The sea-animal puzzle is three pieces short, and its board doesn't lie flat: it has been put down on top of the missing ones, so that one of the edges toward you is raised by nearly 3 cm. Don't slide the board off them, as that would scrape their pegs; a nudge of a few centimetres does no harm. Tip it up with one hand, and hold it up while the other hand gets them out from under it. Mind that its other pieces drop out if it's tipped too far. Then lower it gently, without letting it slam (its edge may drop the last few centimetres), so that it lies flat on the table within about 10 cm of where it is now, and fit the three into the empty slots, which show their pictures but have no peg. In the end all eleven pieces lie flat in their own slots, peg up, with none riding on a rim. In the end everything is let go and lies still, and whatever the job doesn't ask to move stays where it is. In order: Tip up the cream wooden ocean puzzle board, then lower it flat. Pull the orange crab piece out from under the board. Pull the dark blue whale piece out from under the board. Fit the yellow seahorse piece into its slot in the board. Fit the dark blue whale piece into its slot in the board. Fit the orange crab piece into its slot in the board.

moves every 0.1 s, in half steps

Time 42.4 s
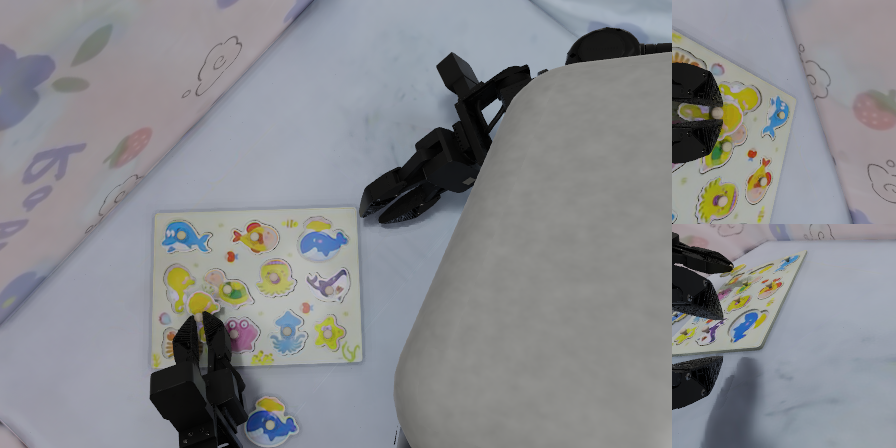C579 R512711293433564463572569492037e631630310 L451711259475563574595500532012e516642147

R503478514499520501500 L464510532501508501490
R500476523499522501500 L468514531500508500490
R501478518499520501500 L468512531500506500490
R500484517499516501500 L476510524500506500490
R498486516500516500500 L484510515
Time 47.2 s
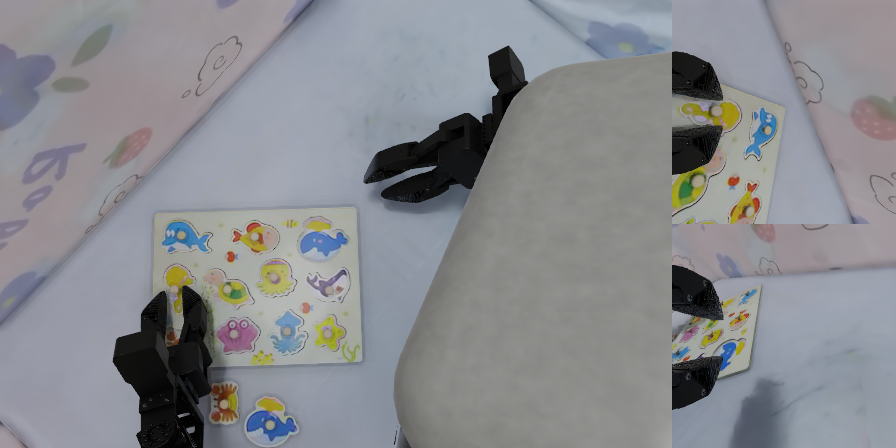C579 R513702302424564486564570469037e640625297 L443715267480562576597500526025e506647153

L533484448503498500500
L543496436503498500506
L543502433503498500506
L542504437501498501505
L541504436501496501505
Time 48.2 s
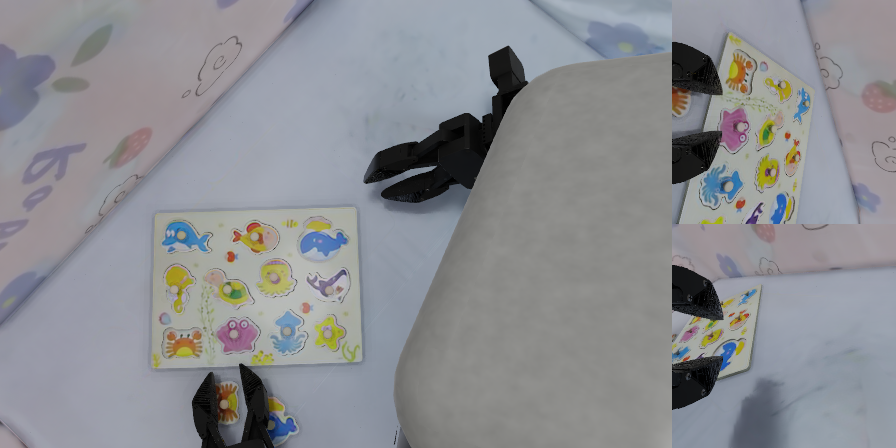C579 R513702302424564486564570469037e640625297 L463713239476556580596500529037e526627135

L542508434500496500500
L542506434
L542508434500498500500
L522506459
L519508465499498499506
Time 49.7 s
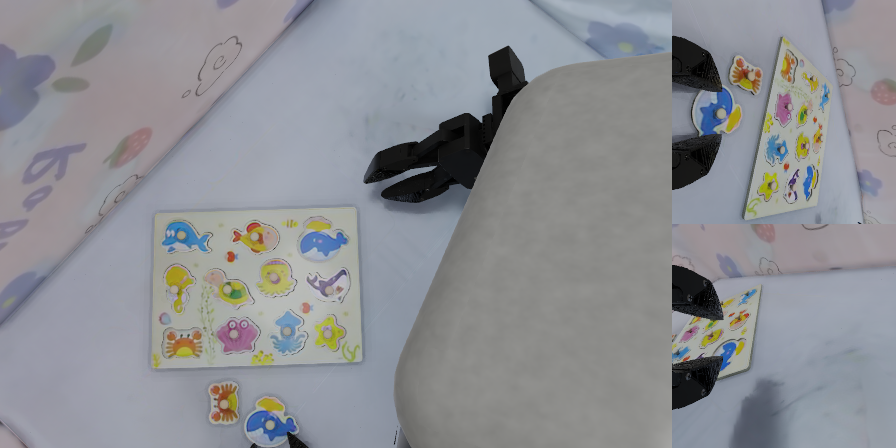C579 R513702302424564486564570469037e640625297 L478714218473553581595500532043e534613130

L504502490
L500502494
hold
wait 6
L500506506500502500494
L496512513500506500494
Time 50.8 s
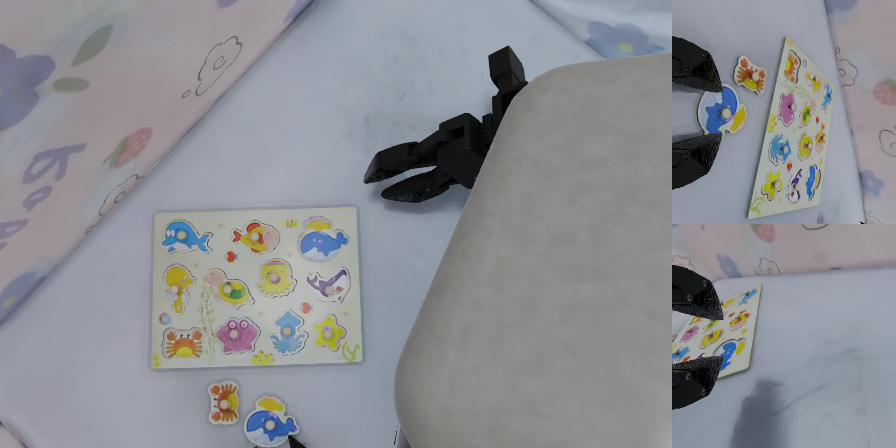C579 R513702302424564486564570469037e640625297 L479715217474553580595500531041e534614130

L493522524500510500486
L491528528500510500488
L493522524501506501490
L497514517501504501495
L500506508500502500472
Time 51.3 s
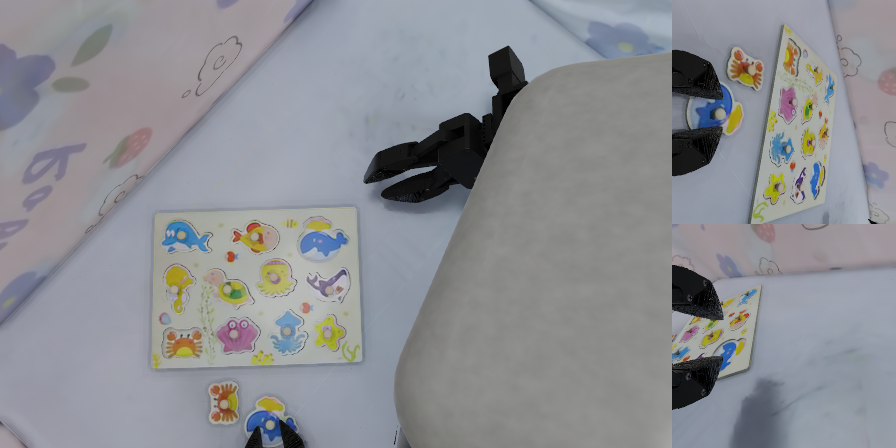C579 R513702302424564486564570469037e640625297 L477720222478553582597500526023e530620132

L501502504500502500473
L501502501499500499483
L501504501499500499489
L501504499500500500489
L501504499500502500489
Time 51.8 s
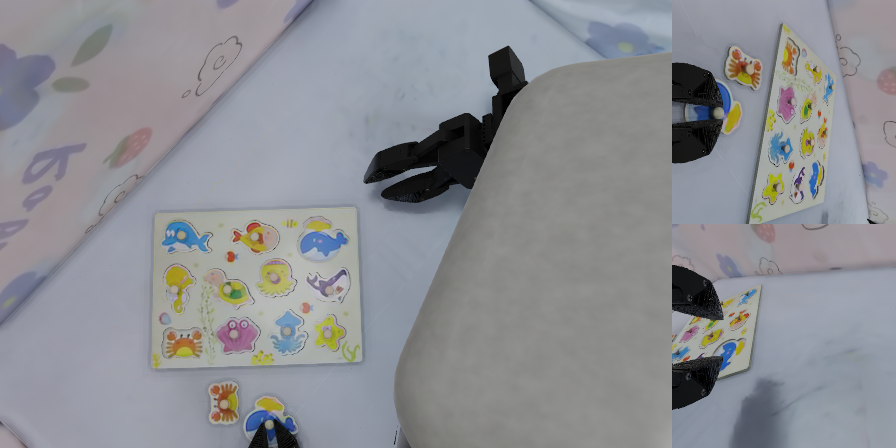C579 R513702302424564486564570469037e640625297 L477720222478552582597500526012e530619132

L501496499
L501490499
L503478506
L501466516500498500490
L506468541501496501490
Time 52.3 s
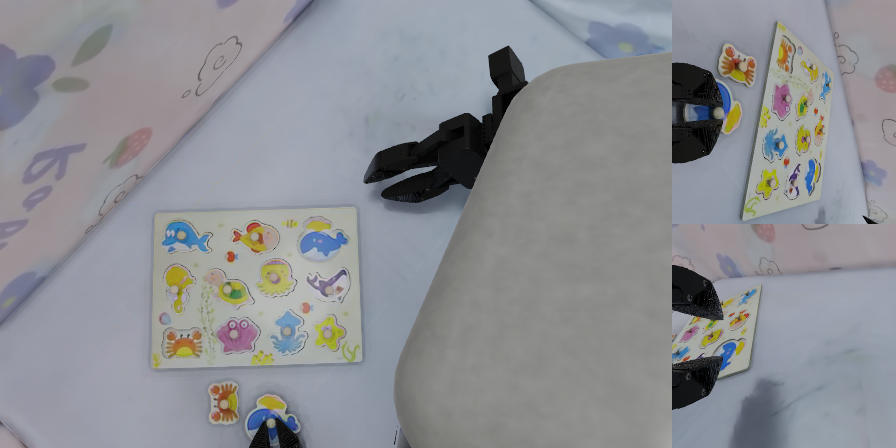C579 R513702302424564486564570469037e640625297 L478716224478554581597500526012e531617131

L513474562501494501490
L512482550
L511486554504496501490
L513494562501494501490
L517490578504492501490e504526518
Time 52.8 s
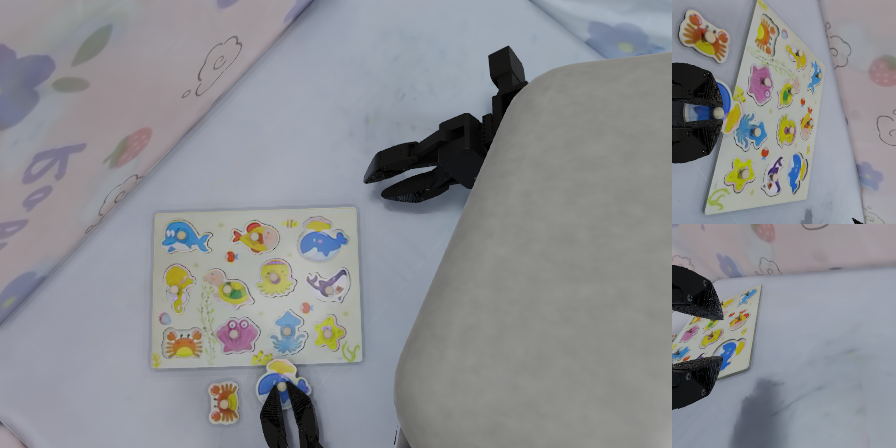C579 R513702302424564486564570469037e640625297 L481715237474554580595500531012e535620135

L516490579504492501490e498530518
L521490580503496500490
L519488579503494500490
L517490581506492500490
L517490581506492500490e490540527
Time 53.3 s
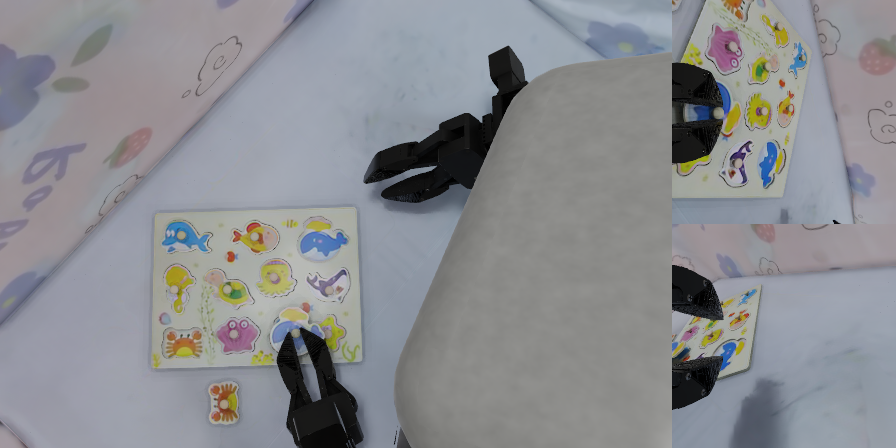C579 R513702302424564486564570469037e640625297 L486714255468554578593500537012e538628142

L519492577503494500490e478540524
L523492578503496500490
L520490581503494500490
L519492579503494500490e488542539
L516492571503494500490e474542534
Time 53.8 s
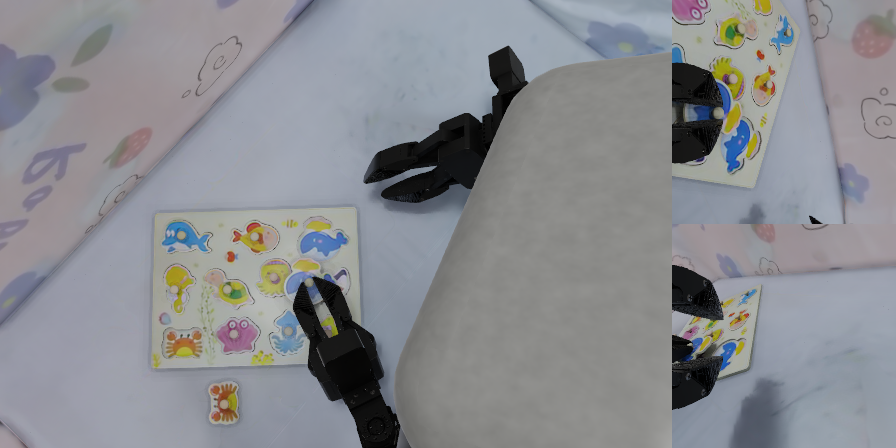C579 R513702302424564486564570469037e640625297 L491714272464554576590501543012e536637150

L516496562
L515498553503498500490
L509496541
L505496526e465520507
L503500520503498500490e455522502
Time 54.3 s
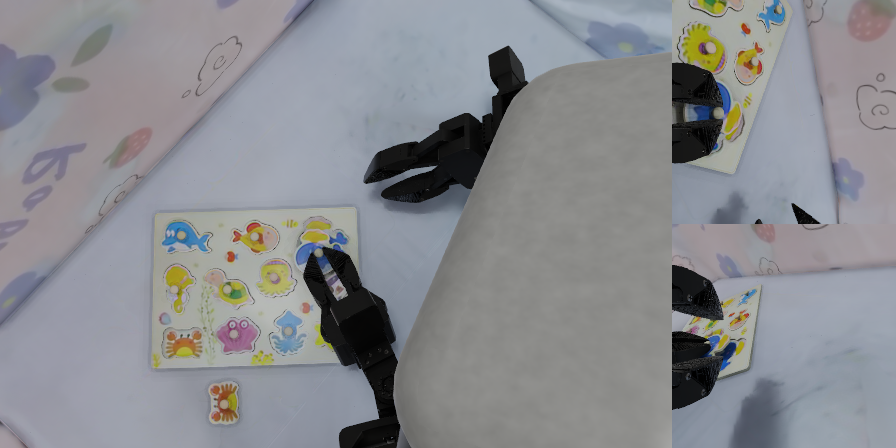C579 R513702302424564486564570469037e640625297 L493715282462554575589500545012e532643156

L504504521
L507504521
L501502518
L500500517e470516509
L500498514e462514504
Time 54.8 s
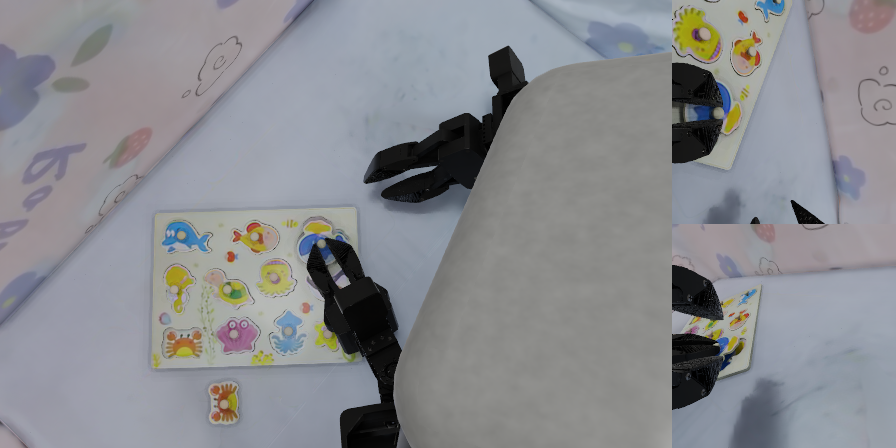C579 R513702302424564486564570469037e640625297 L494716285462554575589500545012e527646158

L501500513
L503504511
L500504506
L497496506e489506503
L499496504e487504501
